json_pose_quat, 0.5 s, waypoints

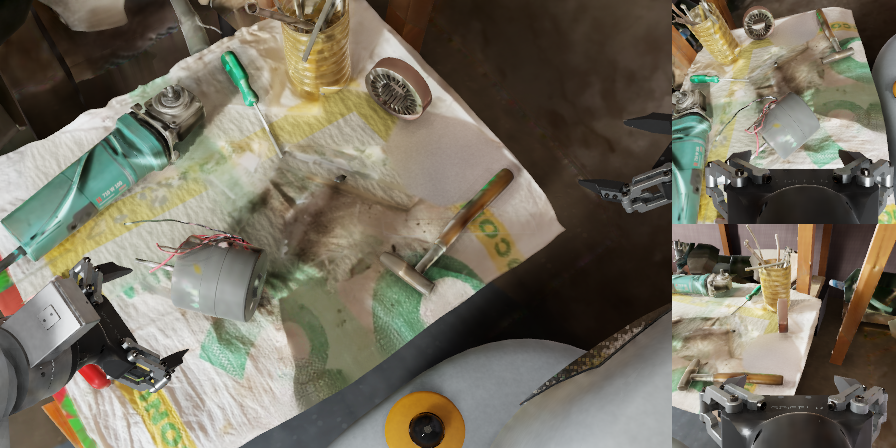R 294 -328 143, 78 22 -58, 26 -96 -2, 102. L 432 183 140, 21 -58 -78, -97 -2 -24, 102. Camera 61 227 962, 37 -27 -89, -60 -80 0
{"right": {"position": [0.294, -0.328, 0.143], "rotation": [0.068, -0.882, -0.114, -0.453], "gripper": 0.102}, "left": {"position": [0.432, 0.183, 0.140], "rotation": [0.133, 0.648, -0.687, 0.300], "gripper": 0.102}}

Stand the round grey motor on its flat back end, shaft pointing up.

{"left": {"position": [0.471, 0.139, 0.131], "rotation": [0.147, 0.441, -0.867, 0.181]}}
